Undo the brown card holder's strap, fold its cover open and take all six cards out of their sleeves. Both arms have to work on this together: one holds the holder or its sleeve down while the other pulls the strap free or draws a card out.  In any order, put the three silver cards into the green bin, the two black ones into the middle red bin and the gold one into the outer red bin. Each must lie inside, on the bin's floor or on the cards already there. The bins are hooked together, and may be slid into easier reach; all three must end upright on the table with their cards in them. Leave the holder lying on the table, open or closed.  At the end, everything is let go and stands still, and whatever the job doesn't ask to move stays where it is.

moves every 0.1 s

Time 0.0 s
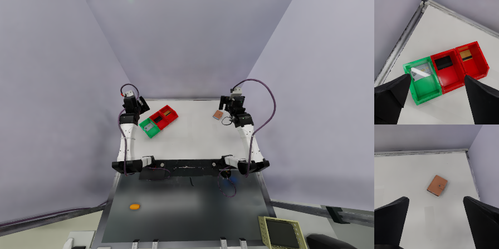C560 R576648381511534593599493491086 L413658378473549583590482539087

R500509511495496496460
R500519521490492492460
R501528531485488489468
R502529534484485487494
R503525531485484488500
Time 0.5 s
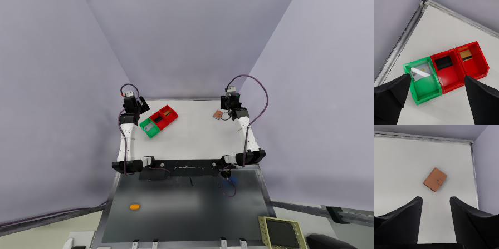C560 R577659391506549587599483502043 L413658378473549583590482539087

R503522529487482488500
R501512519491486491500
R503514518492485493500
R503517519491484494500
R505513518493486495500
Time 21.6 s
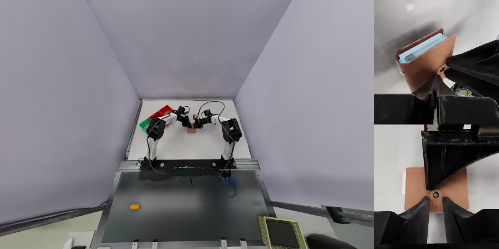C560 R516728377415552497496499600019 L514731376571571500571429505000

R498516492497499481490 L489516493499500506500
R500518492497499481490 L491514493500500505500
R500519492497499482490 L492511494500500504500
R501520492497499482490 L493509494501501503500
R501521492496499483490 L494508495501501503500
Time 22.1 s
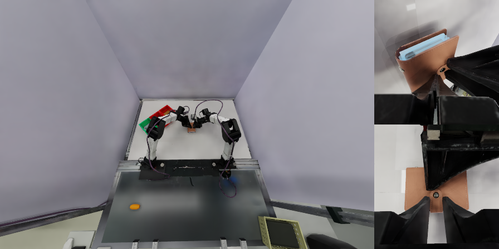C560 R515727377420560498496498600019 L513731376571571500570429506000

R501524491497499477490 L494508494501501503500
R501526491497499472490 L495508494501501503500
R502527491497499474490 L495509494501501503500
R503527491496499479490 L495509494502501503500
R505528490494499484490 L496510493502501503500
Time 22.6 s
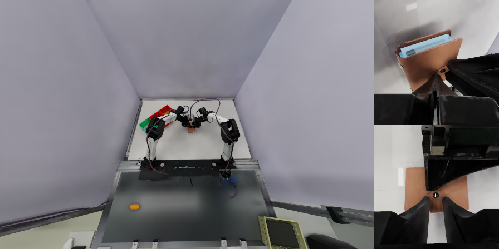C560 R514726377429570500496496600019 L513730376571570500570429506000

R505529490494499486490 L497510493502501503500
R505529491494499486490 L497510494502501504500
R505529492494499486490 L497511494502501504500
R506529492494500487490 L497510495502501504500
R506528492494500490490 L497510495502501504500
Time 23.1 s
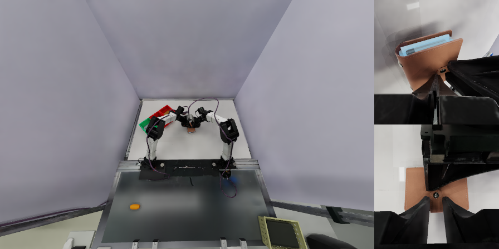C560 R513727377433574498495497600019 L512731376570571500571430507000

R508526492495500491490 L498509495502501503500
R510524493495501492490 L500507496503502501500
R512520495496502493490 L502503498503502500500
R513517496497502494490 L503501499503502500500
R512516495497502494490 L502500498
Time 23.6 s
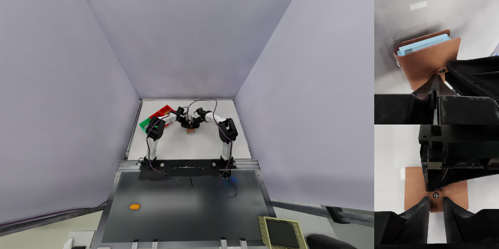C560 R512729376434575497494499600019 L511733375569573500573431505000

R511515495497501494490 L502500498
R511514495497501495490 L501499498
R510512495497501496490 L501498498
R509511495497501496490 L500498498
R509510495497501496490 L500497498
R509511495497501496490 L500498498
R509510495497501496490 L500498498
R508510495497501496490 L500497498
R508510495497501496490 L500498498
R508510495498501496490 L500498498
R508510495498501497490 L500498498
R508510495498501496490 L500498498
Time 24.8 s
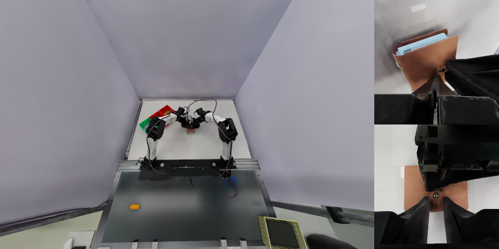C560 R513730376435576497494499600019 L512734375568573501573432504000

R508510495497501496508 L500498499
R508510495497501497500 L498497501
R508510495497501497500 L495497506
R506507496498501498508 L495497507
R504500498 L496497507
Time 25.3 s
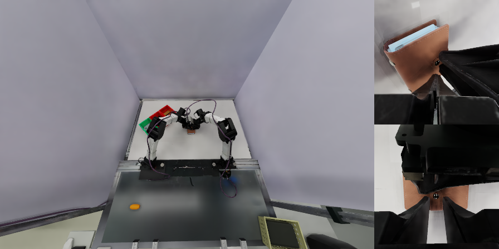C560 R514734375437578496494500600020 L513734373568573498573432503000

R502497499 L496497506
R502497499 L497498505
R502497499 L499498503
R502497499 L501498501
R502497498 L501498501
R501497498 L501498501
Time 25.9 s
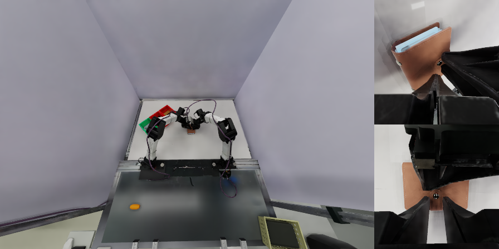C560 R514734375437578496494500600020 L512734374568573499573432504000

R500497498 L501498501
R500497498
R500497498
R500497498
R500497498
R500497498
R500497499
R500497499
R499497500
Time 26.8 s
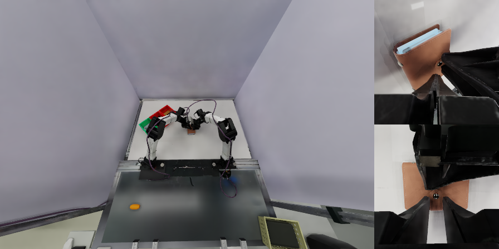C560 R515734374438578495494501600020 L512733374568573499573432504000

R499497501
R499497502
R498497503
R498498503
R498498503
R498498503
R498498503
R498498503
R498498503
R498498503
R498498502
R498498503
R498498503
R498498502
R498498502
R498498502501500501490 L499503500
R499498502 L497506500
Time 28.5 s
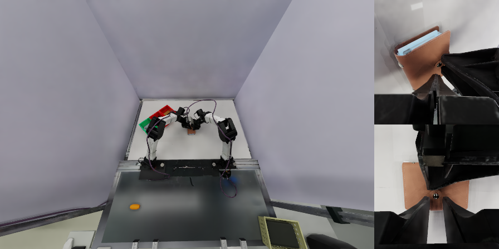C560 R515734374438578495494502600019 L512733374569573500573432503000

R499498501 L497506499
R499498501 L497507499
R499498501 L490519494497499505500
L485529491496499509500
L483531490495498510500
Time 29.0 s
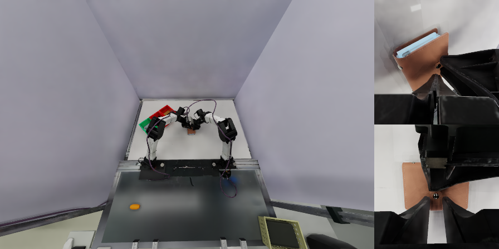C560 R515734374438578495494502600019 L513733375569573501573431503000

L480538489494498512500
L478541488494498513500
L478542488494498514500
L477543487493499514500
L478543487493499514500
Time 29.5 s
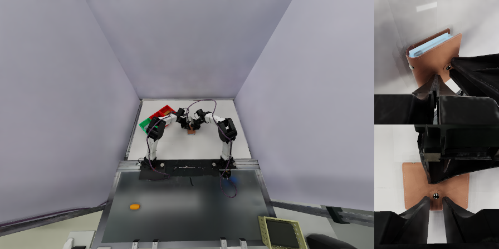C560 R515734374438578495494502600019 L510736374565576502576435504000

L480541487493499512500
R501497501501500507490 L480540487493499512500
R502495501500500514490 L480540487493499512500
R502493501500500521490 L480540487493499512500
R502492501500499525490 L480540487493499512500
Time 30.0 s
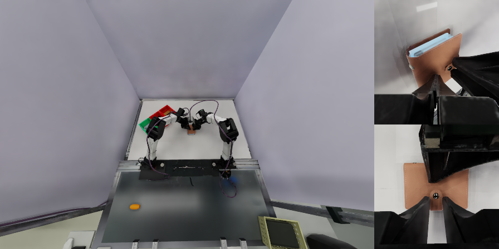C560 R515733374429570495495502600019 L510736374565576501576435504000

R502490501500499527490 L480540487493499512500
R502489501500499527490 L481539487493500512500
R500491502500499520490 L481539487493499512500
R499492502500499513490 L481539487493499512500
R498494501500499508490 L481539487493499512500
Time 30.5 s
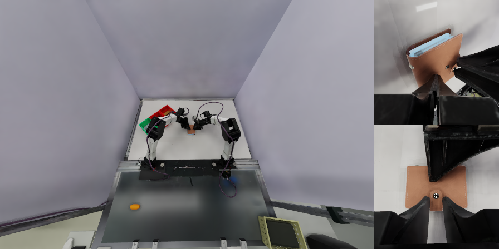C560 R516731374416554494495503600019 L510736374565576501576435504000

R498495501501499506490 L481539487493499512500
R498496501501499506490 L481539487493499512500
R498496501501499505490 L481540487493499512500
R498496501501499505490 L481540487493500512500
R497497501501499503490 L481540487493499512500
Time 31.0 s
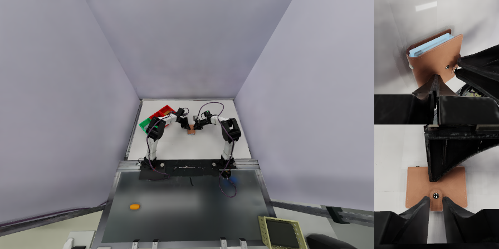C560 R517731374414550494494503600019 L510736374566575501575434505000

R497498501 L481540487493499512500
R497498501 L481540486493499513500
R498499501 L481540486493500513500
R498499501 L481540486493500513500
R498499501 L481540486493499513500
R506498501501500500508 L481540487493499513500
R514497501501500499500 L481540486493499513500
R521498501501500495500 L481540486493500513500
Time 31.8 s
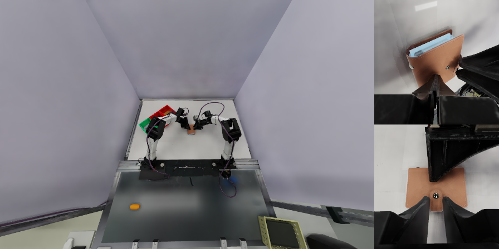C560 R517730374413548493493502600020 L510736374566575501575434505000

R528500501501500489500 L482540486494500513500
R533505501500501483500 L482541486494500513500
R537511502500502478500 L482541486493499513500
R537520500499503475500 L482539486493499512500
R535530497498502473508 L483539485493500512500
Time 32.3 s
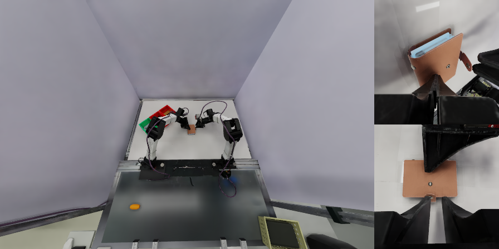C560 R522727377415553496493496600017 L510737375565576502576435504000

R531531492496502476500 L483539485493500512500
R527528491495502479500 L483539485493500512500
R523524491494502483514 L483539485493500512500
R521522491494502484514 L483539485493500512500
R520521490493502485511 L483539485493500512500
